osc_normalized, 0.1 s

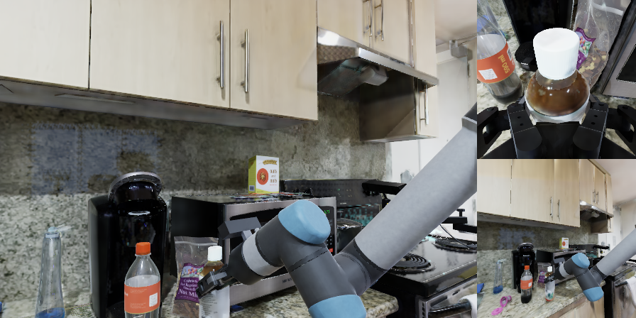R 669 -24 124, 78 -24 -58, -30 -95 0, 60. Camera 320 519 365, 47 -88 5, -88 -47 0

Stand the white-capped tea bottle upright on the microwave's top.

[0.000, -0.002, 0.098, 0.000, 0.000, 0.000, -0.06]
